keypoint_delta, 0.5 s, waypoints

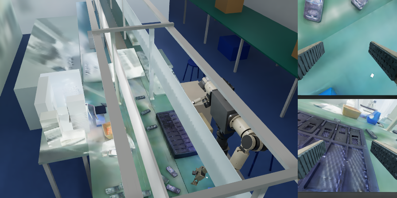R 300 1680 2010, -89 39 -23, -34 -26 90, 76. L 350 1691 1174, -29 91 28, 31 -19 93, 76. Camera 1777, 0 60 80, 100 0 0

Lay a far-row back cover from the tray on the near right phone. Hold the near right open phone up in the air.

L409545531533475532449462586
